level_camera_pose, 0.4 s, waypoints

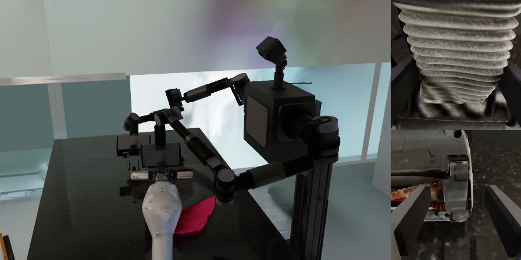R -269 754 1588, 10 50 -86, -99 1 -11, 37. L -137 745 1471, -2 96 29, -100 1 -9, 47. Base. Head 0 40. Camera 812, 0 34 94, 100 0 0
R433688647510550414401501489037 L466686618498596529400501491047 B500500500 E500500

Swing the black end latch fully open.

R433686651509557419401502490074 L466686618498596528400501490036 B500500499
